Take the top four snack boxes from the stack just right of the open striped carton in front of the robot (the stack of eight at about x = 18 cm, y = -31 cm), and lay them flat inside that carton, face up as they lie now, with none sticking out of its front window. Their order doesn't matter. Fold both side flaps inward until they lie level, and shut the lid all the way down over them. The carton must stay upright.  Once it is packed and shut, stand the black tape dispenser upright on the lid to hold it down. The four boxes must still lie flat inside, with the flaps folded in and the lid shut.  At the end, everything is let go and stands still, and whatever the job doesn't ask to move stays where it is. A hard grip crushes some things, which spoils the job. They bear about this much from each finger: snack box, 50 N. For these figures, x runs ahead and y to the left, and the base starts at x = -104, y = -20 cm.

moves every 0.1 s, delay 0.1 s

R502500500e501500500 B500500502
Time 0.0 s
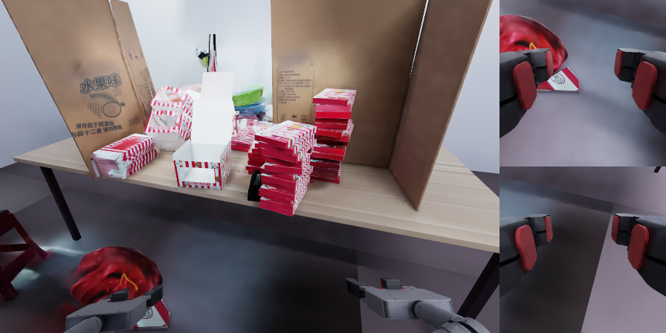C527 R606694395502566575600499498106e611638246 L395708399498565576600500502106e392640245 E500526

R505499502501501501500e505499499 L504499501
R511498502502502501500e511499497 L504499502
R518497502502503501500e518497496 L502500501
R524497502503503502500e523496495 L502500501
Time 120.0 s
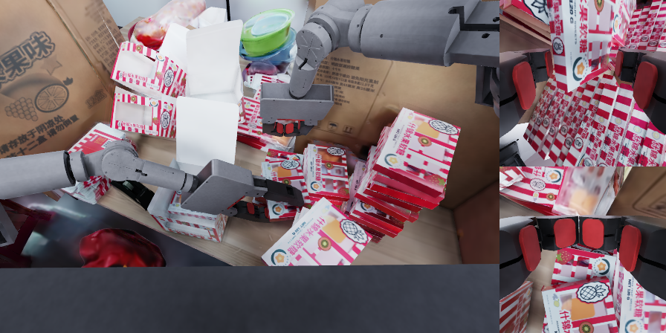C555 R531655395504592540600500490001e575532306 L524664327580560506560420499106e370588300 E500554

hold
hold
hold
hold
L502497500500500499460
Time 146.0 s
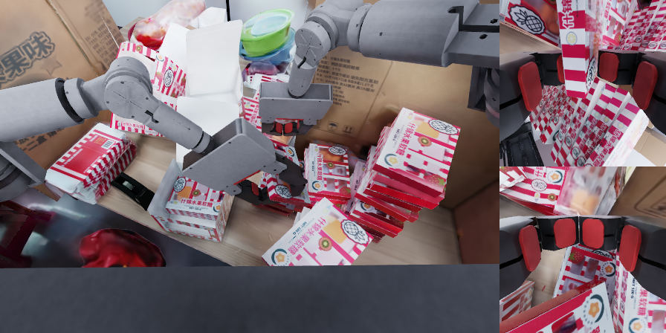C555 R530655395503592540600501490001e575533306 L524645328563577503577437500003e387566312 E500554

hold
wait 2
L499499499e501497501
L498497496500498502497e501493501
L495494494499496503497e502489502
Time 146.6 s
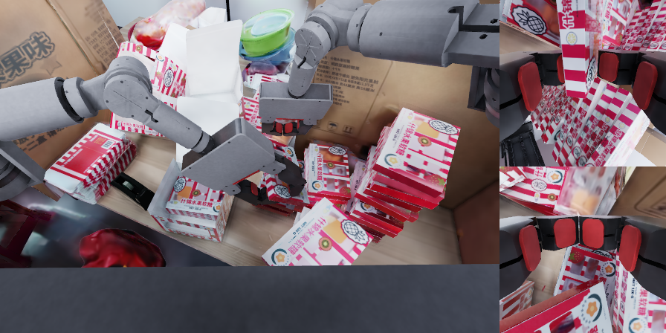C555 R530655395503592540600501490001e575533306 L523645328562578504578438501003e387565312 E500554

L492491492499495503497e501484502
L490490491499494504497e501480502
L487490490499492505497e502476501
L483490492499491505497e501474501
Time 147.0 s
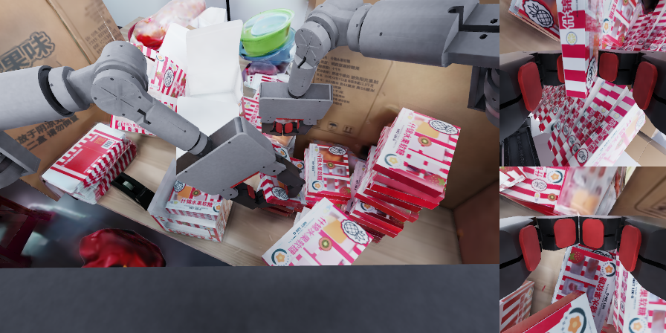C555 R530655395503592540600501490001e575533306 L520642325558581507581441509003e388558312 E500554

L481490493500490505497e501473500
L479490496501488505497e502472499
L478490499502488504497e502472498
L477490501503488504497e501473497
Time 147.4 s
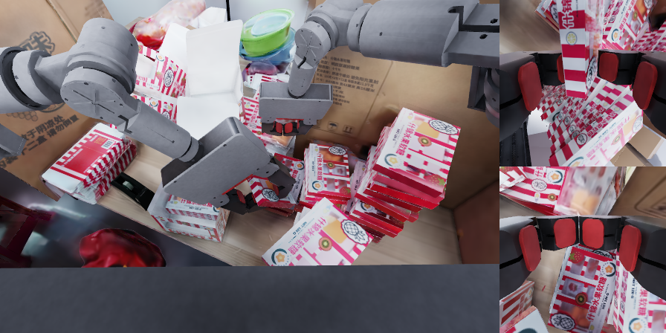C555 R530655395503592540600501490001e575533306 L512638322550585516582447522003e389547312 E500554

L478491503503489503497e502475496
L481491505503490502497e501479496
L484492504503491501497e502482496
L487494504502493501497e502486497
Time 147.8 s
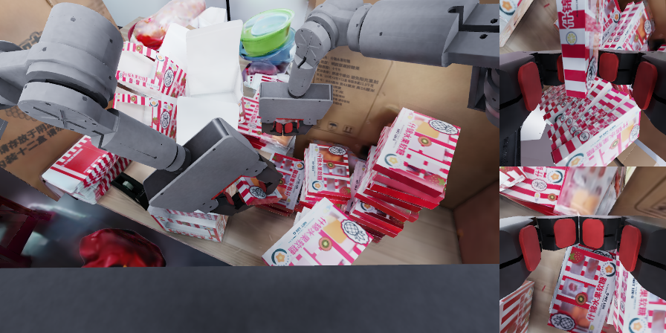C555 R530655395503592540600501490001e575533306 L504634323544586526579449533003e389538311 E500554

L492496503501496501497e501492498
L497498501e501497499
hold
hold
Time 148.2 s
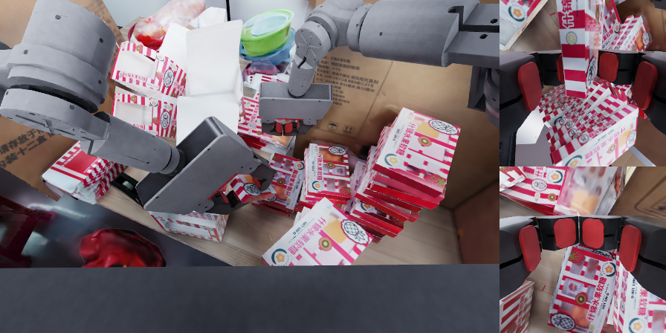C555 R530655395503592540600501490001e575533306 L501633324542586530578449537003e390535310 E500554

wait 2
L493502503500498501497e500499500
L476507509499490504497e503495499
L455510515499481508497e508490498
L441508520500476510497e511488498
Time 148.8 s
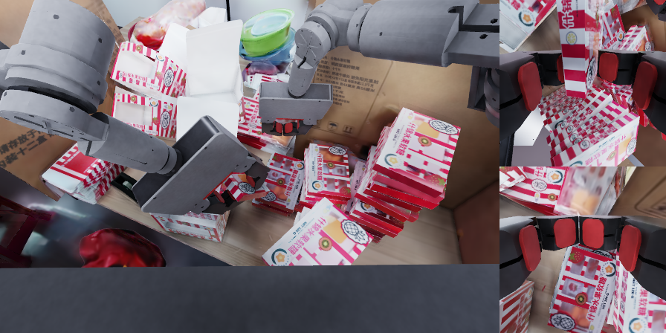C555 R530655395503592540600501490001e575533306 L494634326535588533576453545003e391534310 E500554

L439503521502475509497e510488497
L446498518503478507497e508489497
L464497512503486504497e505492498
L486498505502494502497e502496499
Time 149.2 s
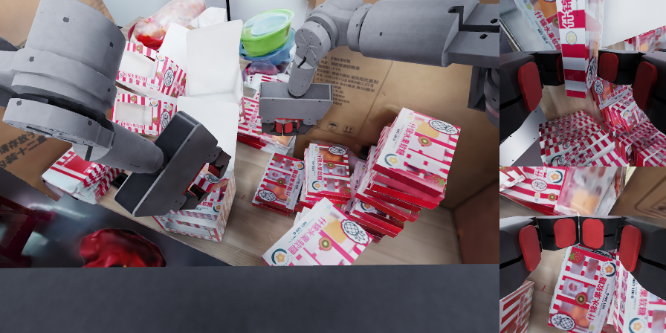C555 R530655395503592540600501490001e575533306 L471636335512590543562460567003e394530309 E500554

L498499501
hold
hold
hold
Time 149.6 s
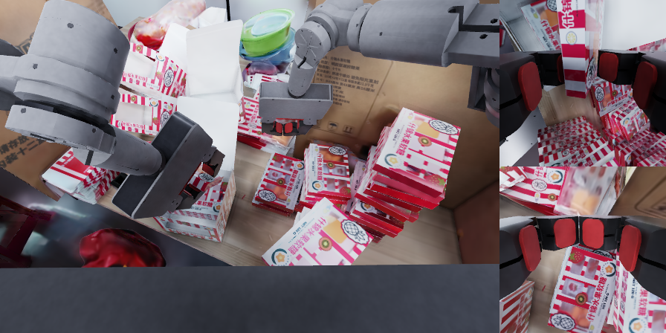C555 R530655395503592540600501490001e575533306 L469636335509589544561460568003e396529309 E500554

L500506500
L499512500
L500512501501499501497
L500514500
L502513500
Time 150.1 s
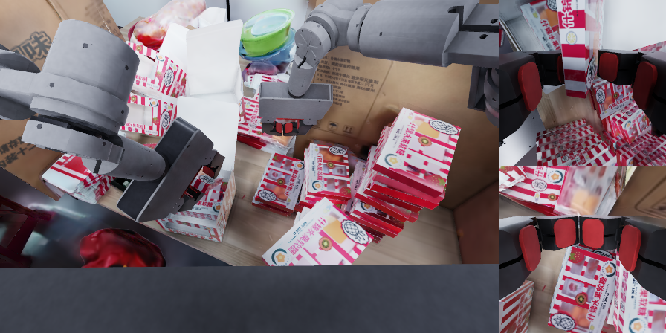C555 R530655395503592540600501490001e575533306 L469640336508589545560459569003e397531309 E500554

L503513500
L503514499
L503513499
L504512499
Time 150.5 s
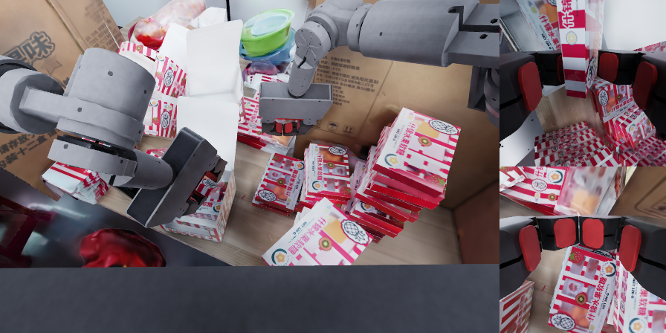C555 R530655395503592540600501490001e575533306 L470645336508589546560459569003e399534310 E500554

L505513499
L505513499
L505512499
L504512501501499500497e507513503
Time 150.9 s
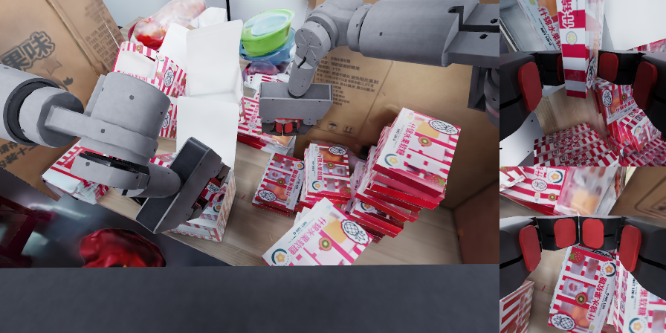C555 R530655395503592540600501490001e575533306 L472651335508589545560459569003e402537311 E500554

L503513502501498499497e504514503
L502514502500497498497
L501508502
L503506505500495496498
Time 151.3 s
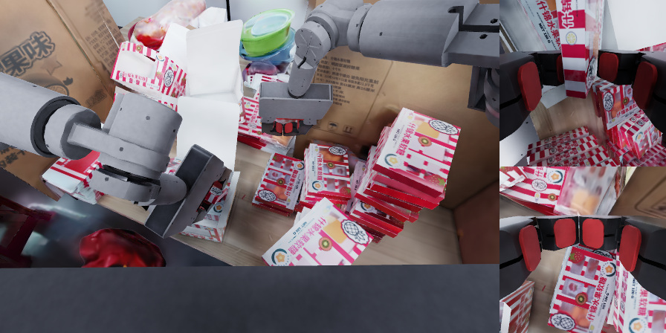C555 R530655395503592540600501490001e575533306 L472656336508588546557458570003e404541312 E500554

L504506509500492493498
L503505510501493494498
L502504508500493495498
L503504508500493494498
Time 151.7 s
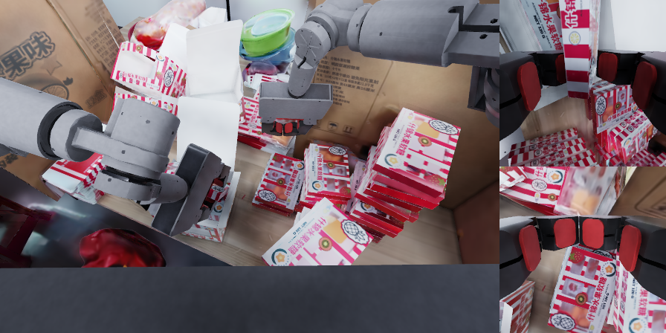C555 R530655395503592540600501490001e575533306 L474659339510587547547454575003e402545312 E500554

L503505508500493494498
L502503506501495496498
L501503505501495496498
L501503506500495496498
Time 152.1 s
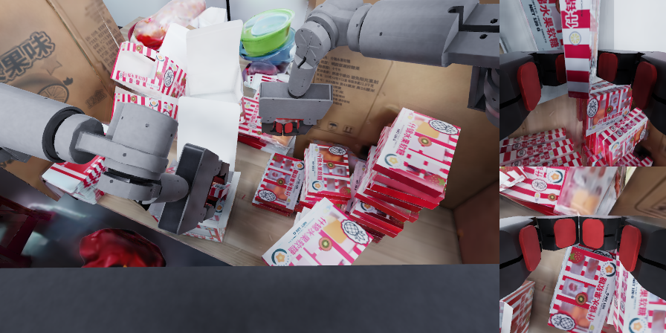C555 R530655395503592540600501490001e575533306 L475660342513586549536450579003e400547313 E500554

L501503506500495497498
L502503505501496497498
L502502505501497497498e496510501
L501502504500497497498e495510500
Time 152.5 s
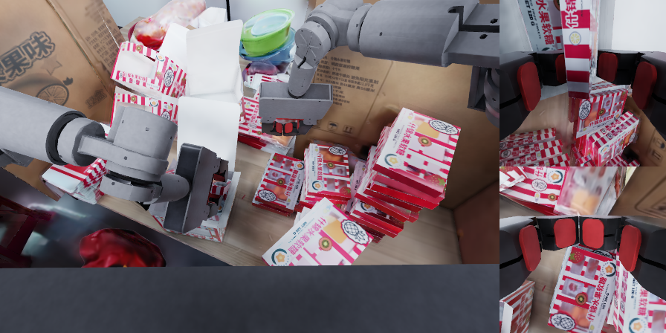C555 R530655395503592540600501490001e575533306 L476661344514585550528448581003e400549313 E500554

L500502503
L499502503501499499498
L499502503502499499498
L500502503
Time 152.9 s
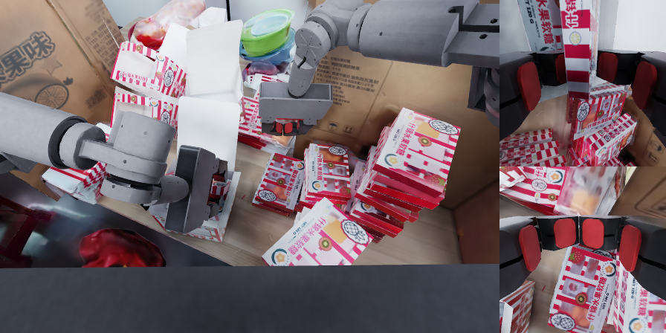C555 R530655395503592540600501490001e575533306 L476663346515585551525447581003e398553313 E500554

L500502503502500499498
L499502502
L499502502502499499498
L499502503
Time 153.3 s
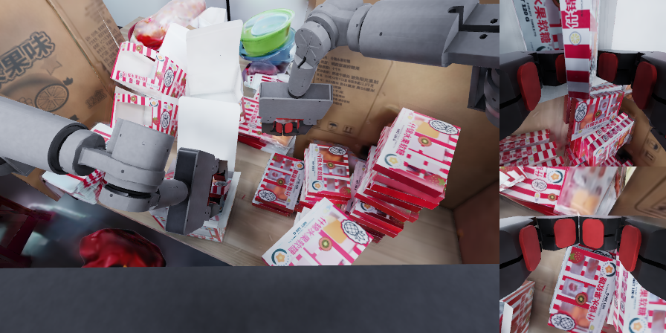C555 R530655395503592540600501490001e575533306 L476664347516583553523445580003e398554313 E500554

L499502503502500499498
L500502503e499510500
L500502503502499499498e500510500
L499501501
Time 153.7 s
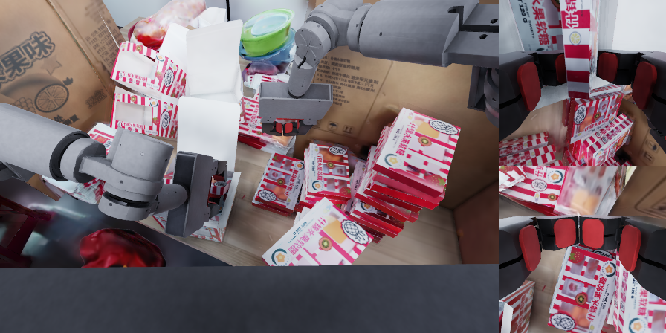C555 R530655395503592540600501490001e575533306 L475665347517582555522443579003e397556313 E500554

hold
hold
hold
R500494499500500500540 L499501495496501502540
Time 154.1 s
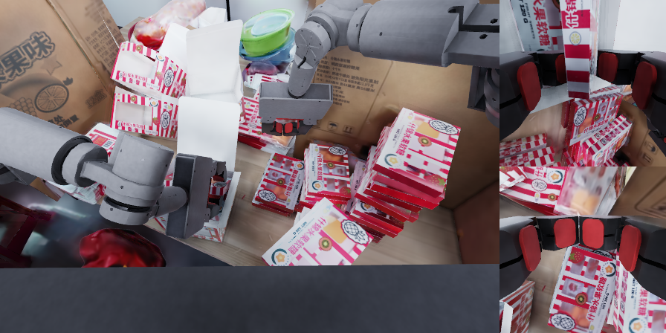C555 R530655395503592540600501490001e575532306 L475666347516582555521442579003e397558313 E500554

R500488500500500500540 L497502489492501503540
R500485501500500500540 L497502486491500504540
R500485500500500500540 L498502487491500504540
R500486497500498500540 L498503489493501502540
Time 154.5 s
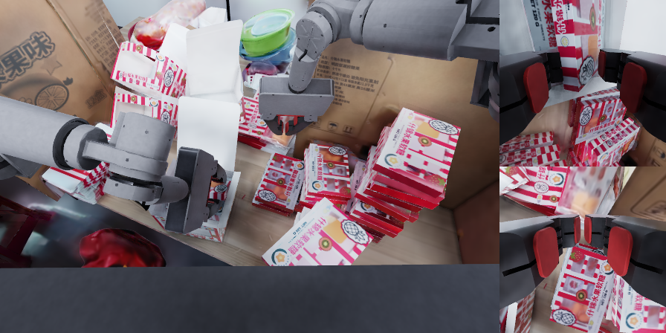C555 R530650395503592540600500491052e576530306 L474666344512587547524451584071e397555313 E500554

R499486495500496500533 L499502492495501501525
R499487495500496500536 L499501494496500502510
R499492492500494499512 L499494494
R499498489500492499500 L500488495
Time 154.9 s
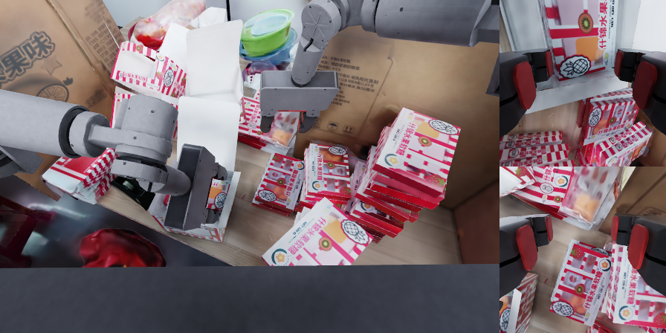C555 R530645393501592540600500496106e579526305 L473667341510591541526458587106e397554313 E500554

R498500488499491500500 L499486496
R499499489499491500500 L499486496
R498499488500491500500 L500489498
R498499487500490499500 L500491500
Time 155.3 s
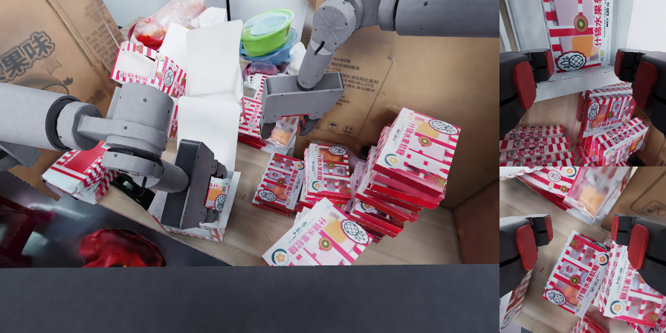C555 R529645387497592539600500509106e585522305 L473662339510591541526458587106e397551313 E500554

R498499487499490499500 L500492500
R498500489499491500500 L500493500
R498500489500491500500 L500493500
R498500487500490500500 L500492500
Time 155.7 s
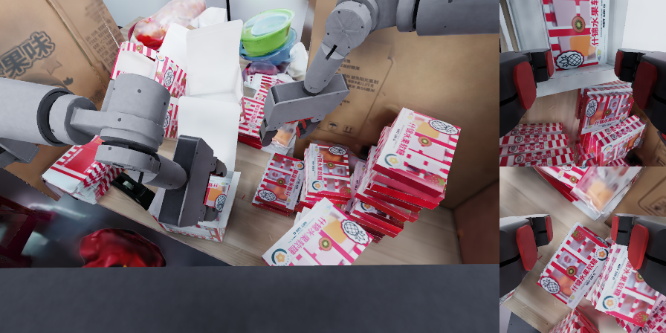C555 R528646382492593537597499523106e591520305 L473659339510591541526458587106e397549313 E500554

R498500487499490500500 L500492500
R499500489499492499500e507493497 L500493500
R498500489500492499500e506492496 L500495500
R498499487500490500500 L500496500
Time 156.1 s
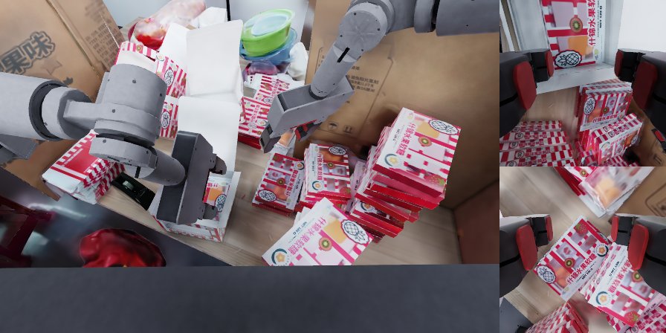C555 R527646377488593535593498536106e596518305 L473656339510591541526458587106e397548313 E500554

R498500486499489500500 L500497500
R499500489499492500500 L500498501
R498499489500492500500 L500497500
R498500488500491499500 L501496500
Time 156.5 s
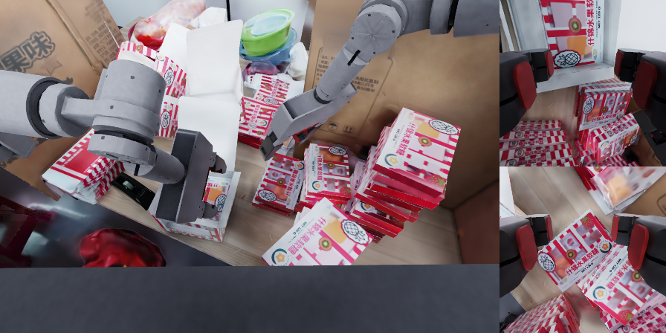C555 R526646371483593532587499549106e600517304 L473655339510591541526458587106e397547313 E500554

R498500488499491499500e505495498 L501497500
R499500492499494500500 L500498500
R500494497 L500493500
R500489500 L500487500
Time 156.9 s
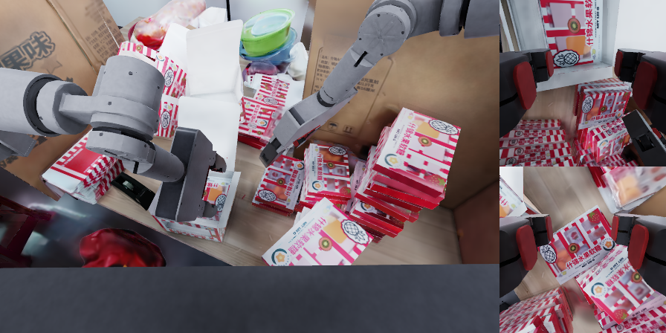C555 R525646368481594530582499558106e603516304 L473654340510591541526458587106e397546313 E500554

R500487500 L500485500
R500490500 L500488500
R500490500 L500488500
R500488500e497489494 L500487499
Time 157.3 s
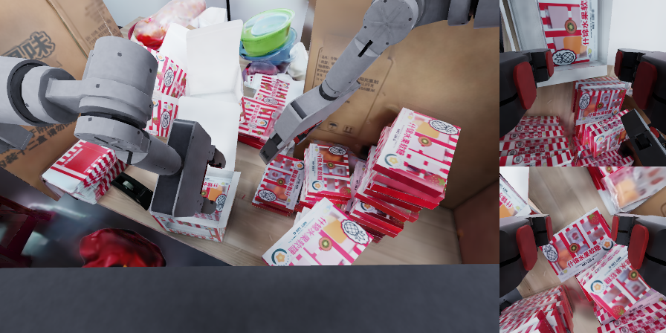C555 R525641367480594529581499558106e603514302 L473648340510591541526458587106e396543312 E500554

R500487500e496488493 L500485500
R500489500 L500488500
R499495500 L500494500
hold
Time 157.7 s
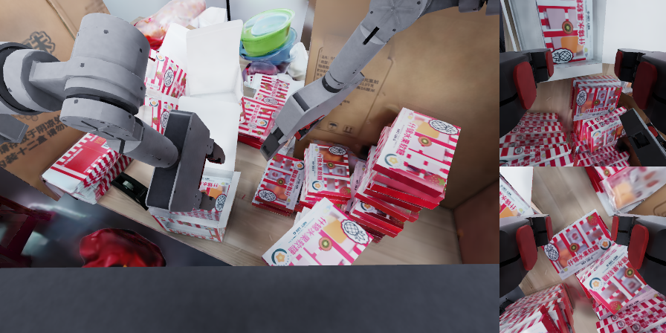C555 R526637368480593530582499558106e603511301 L473643340510591541526458587106e396541312 E500554

hold
hold
L498500501e497501500
L493501503498500501500e494501500
L485502506496499502500e489502500
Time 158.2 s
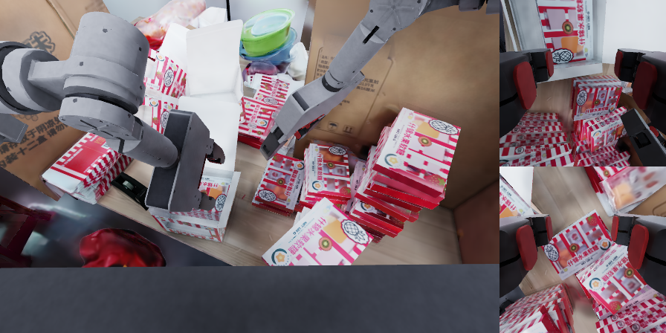C555 R525637368480593530582499558106e603511301 L473643340510591540527458587106e395541312 E500554

L477504509495498503500e485503499
L471505510493498503500e481505499
L466505509491499503500e477506498
L462506508490499503500e475506497
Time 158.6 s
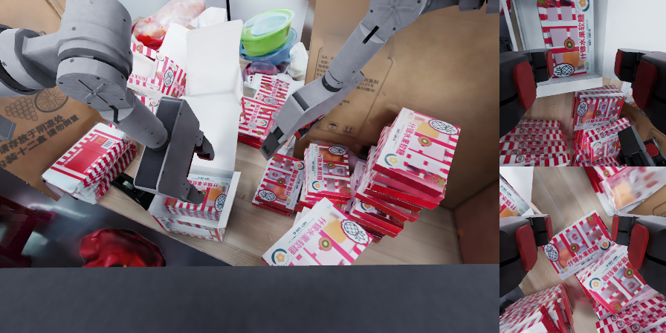C555 R525637368480593530582499558106e603511301 L463644345506594533527467590106e389542311 E500554

L460506507489499502500e474507496
L459506505488499500500e472508494
L460505503487499498500e470509493
L461504502487500496500e470509491
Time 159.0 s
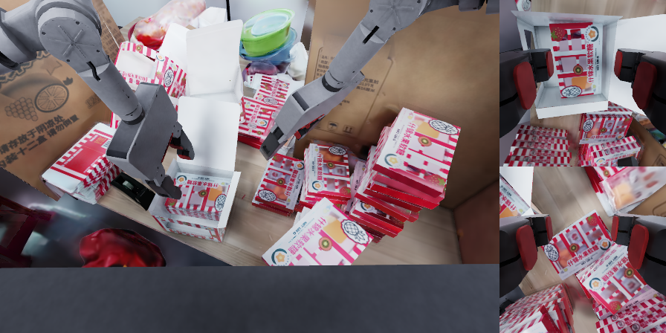C555 R525637368480593530582499558106e603511301 L446647348503598518527482595106e378545310 E500554

L462503501489500494500e469509489
L464501501490500492500e470508488
L467500501491501491500e473508488
L470499501493501491500e476508488
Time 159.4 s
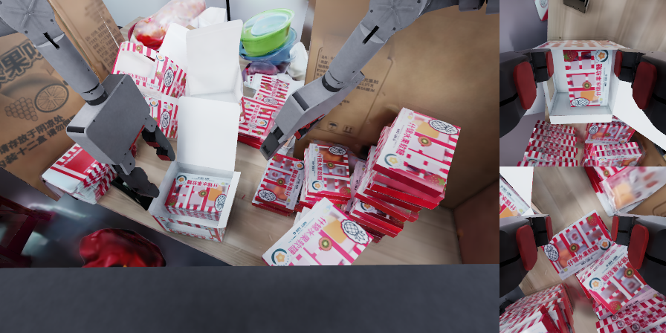C555 R525637368480593530582499558106e603511301 L430648350512599502527495596106e366549306 E500554

L473498502495500491500e478507488
L475497502496500491500e481506488
L479496503498500492500e483505489
L483496503499500493500e487504491
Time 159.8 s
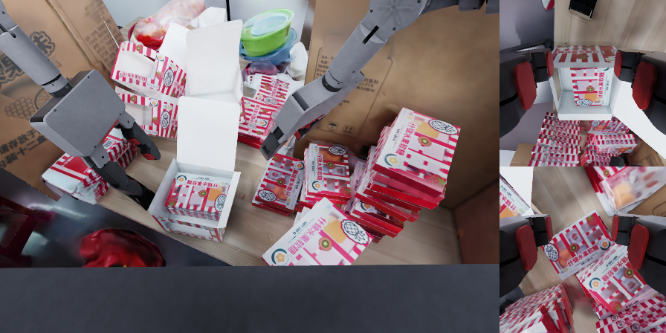C555 R524638368480593529581499559106e602512302 L417648349524597495526498597106e356552298 E500554

L487497502499500495500e491503493
L492499501499500497500e495501496
L497499500e498500498
hold
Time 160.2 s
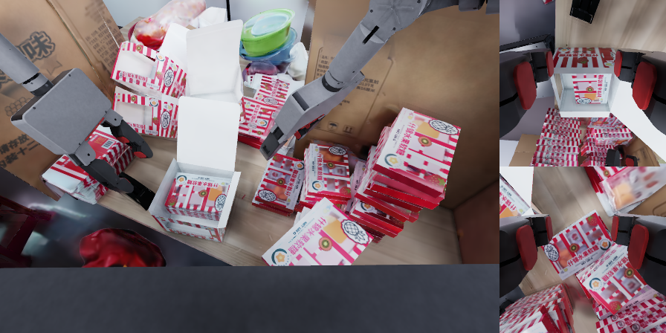C555 R525637368480593530582499558106e603511301 L414646352530595493528498596106e353552299 E500554

hold
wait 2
R496503496500497500500e500501501
R485513485500489500500e499505503
R471524469500479500500e498510507
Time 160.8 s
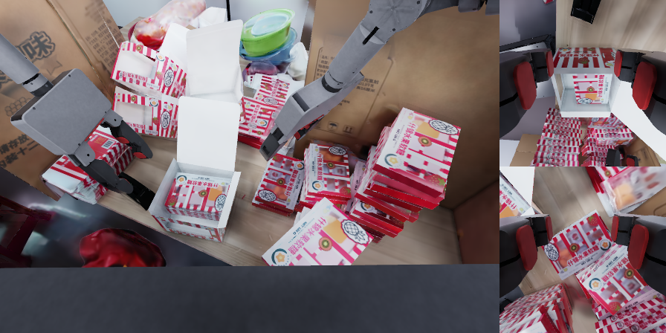C555 R524638367479593529579499561106e603512301 L414646352530595493528498596106e353552299 E500554

R460532455500472501500e496515509
R455534447500469503500e496518510
R456531442500470504500e496519510
R460525444500473504500e496518509
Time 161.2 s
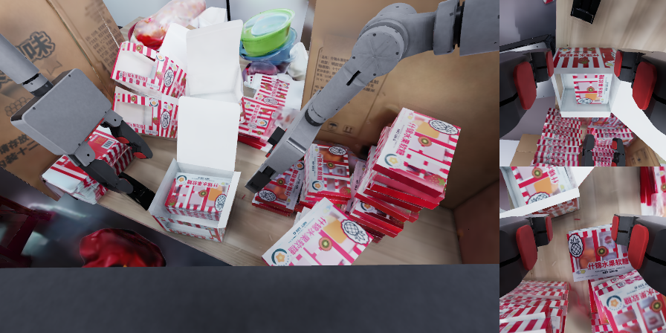C555 R507651348467593518548500588106e601518304 L414646352530595493528498596106e353552299 E500554

R469517454501478504500e496514507
R481510471501486503500e499508504
R492504489500495502500e500503502
R498500498
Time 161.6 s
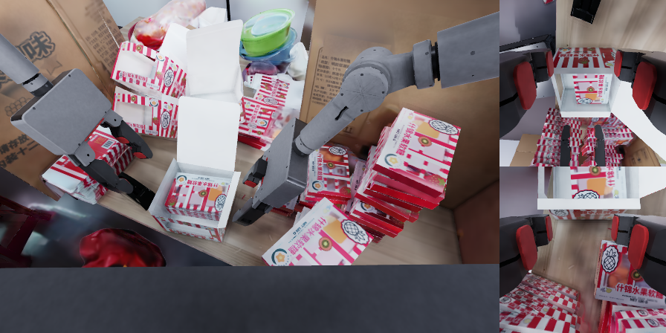C555 R496657331459591509523501597106e600523307 L414646352530595493528498596106e353552299 E500554

hold
hold
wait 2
R500503500 L500506500
R500506500 L500512500
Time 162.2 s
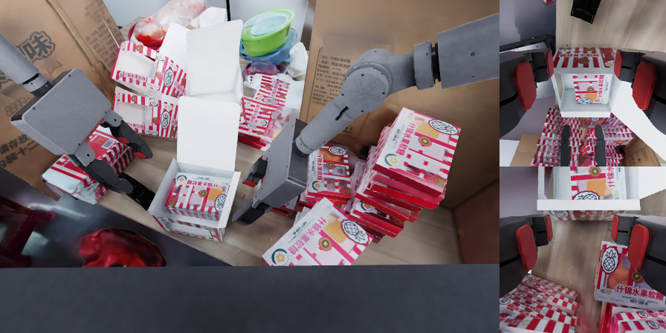C555 R496657331458590509523501597106e600523307 L414646351530595493528498596106e353553299 E500554

R500507500 L501514500
R500504500 L500510500
R500504500 L500510500
R500506500 L500513500
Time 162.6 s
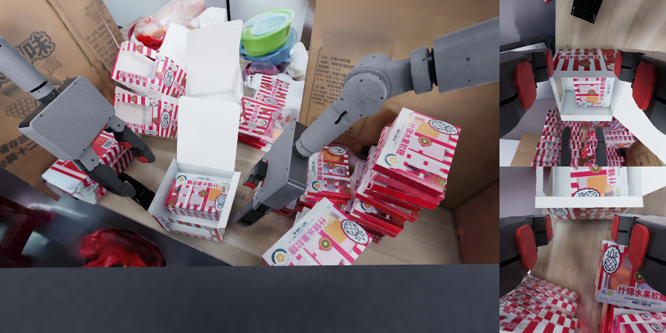C555 R496659331458590509523501597106e600524307 L414651351530595492528499596106e353555299 E500554

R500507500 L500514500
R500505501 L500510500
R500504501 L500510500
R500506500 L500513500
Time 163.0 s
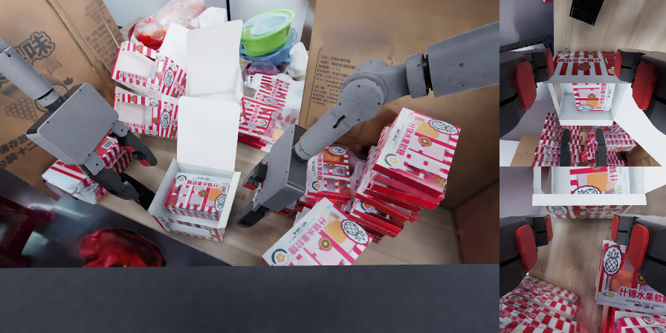C555 R496662331458590509523501597106e599526308 L414656351531595492528499596106e353557298 E500554

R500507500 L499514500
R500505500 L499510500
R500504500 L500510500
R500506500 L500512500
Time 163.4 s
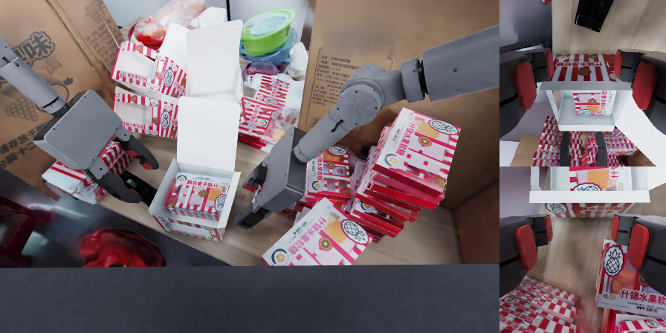C555 R496664331458590509523501597106e599527309 L414661351531595493528499596106e353560298 E500554

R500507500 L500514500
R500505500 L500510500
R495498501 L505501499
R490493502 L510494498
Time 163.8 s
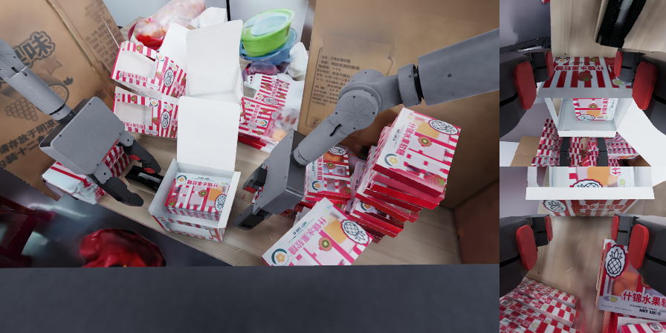C555 R496667331458590509523501597106e598529309 L414666351530595492528499596106e353562298 E500554

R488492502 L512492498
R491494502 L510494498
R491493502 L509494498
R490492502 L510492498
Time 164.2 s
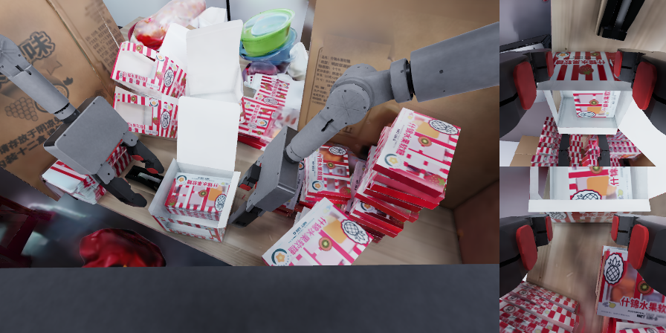C555 R492664332458591509523501597106e595528309 L418664349530595492528499596106e354561299 E500554

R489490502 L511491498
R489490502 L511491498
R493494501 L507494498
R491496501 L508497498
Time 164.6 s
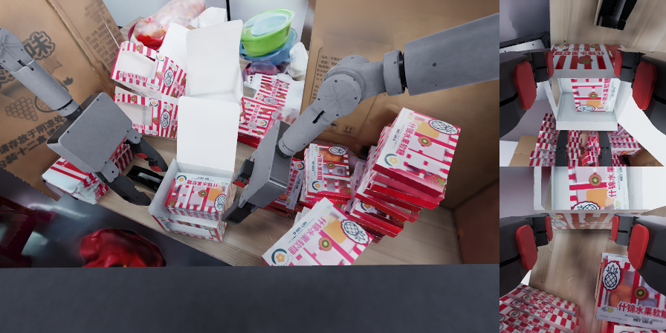C555 R487660333458590509523501597106e592528308 L422661349530595492528499596106e355559299 E500554

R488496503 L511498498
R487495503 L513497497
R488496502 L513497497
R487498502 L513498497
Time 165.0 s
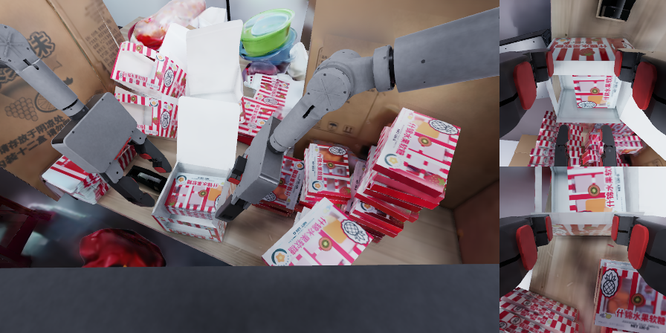C555 R483659335458590509523501597106e589528308 L426660347530595492528500596106e356559300 E500554

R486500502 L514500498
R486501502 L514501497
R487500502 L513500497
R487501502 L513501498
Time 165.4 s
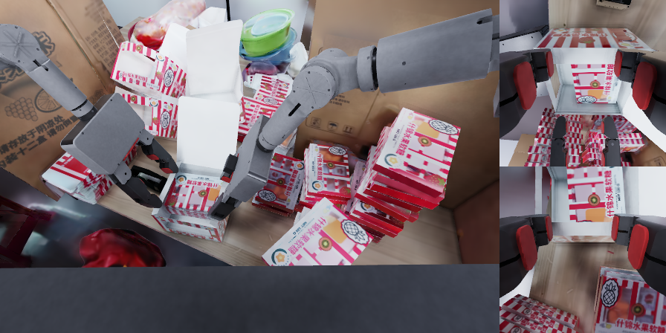C555 R476660335458590509522501598106e583531309 L431660344530595492526500597106e357560298 E500554

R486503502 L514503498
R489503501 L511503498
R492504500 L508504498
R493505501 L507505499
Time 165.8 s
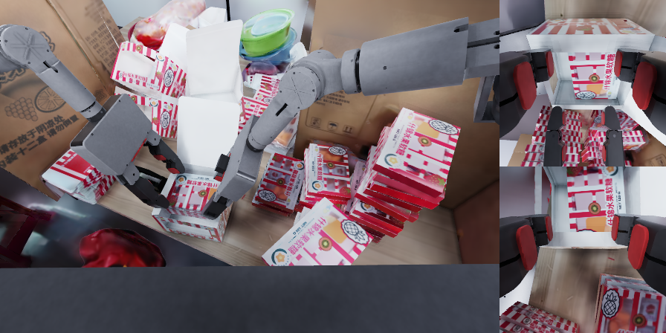C555 R471661336458590508522501598106e578533308 L436661344531595493526499596106e359560300 E500554

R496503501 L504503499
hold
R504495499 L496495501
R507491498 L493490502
